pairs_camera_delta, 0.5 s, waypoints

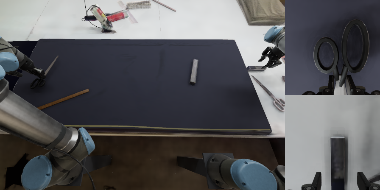R 831 -214 864, 1 42 91, -1 91 -42, 58. L -666 -122 824, 1 42 91, -97 -21 11, 22. Camera 762, -1 -42 -91

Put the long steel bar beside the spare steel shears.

R: position x=-193 y=-33 z=+1 rotation rx=-0.2 ry=-11.8 rz=-25.4 grip=-1 | L: position x=+0 y=+0 z=+0 rotation rx=-0.1 ry=+0.2 rz=+0.3 grip=-22
